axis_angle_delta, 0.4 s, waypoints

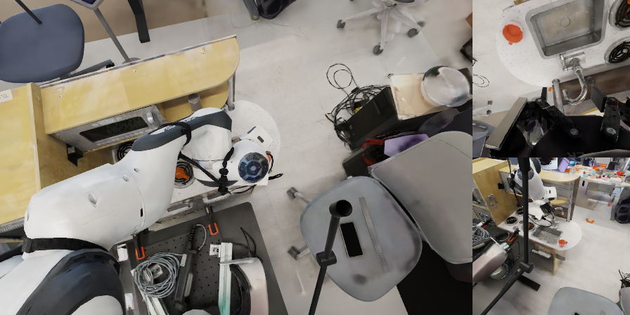R 540 -283 267, 48 -3 -88, 23 97 9, 72. Camera 254 -196 1070, 28 -8 -96, -27 -96 0

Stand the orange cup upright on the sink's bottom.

position: -3.2 -11.1 -13.9; rotation: 0.11 0.84 -0.53 26.5; gripper: 7.2
